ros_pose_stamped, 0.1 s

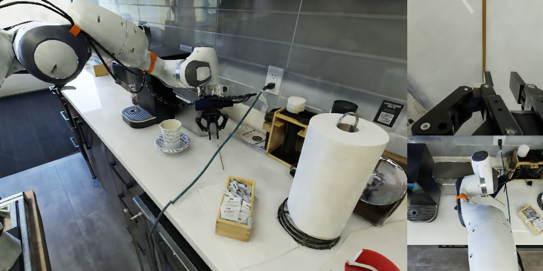R 750 -7 66, 1 -20 -98, -82 56 -12, 28. Camera 260 -571 539, 52 67 -53, 80 -61 1
pose: {position: {x: 0.7497, y: -0.0068, z: 0.0660}, orientation: {x: 0.462, y: -0.881, z: 0.092, w: 0.042}}
gripper: {position: 0.0281}

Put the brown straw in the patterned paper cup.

pose: {position: {x: 0.7585, y: -0.0116, z: 0.0566}, orientation: {x: 0.470, y: -0.878, z: 0.078, w: 0.047}}
gripper: {position: 0.0282}
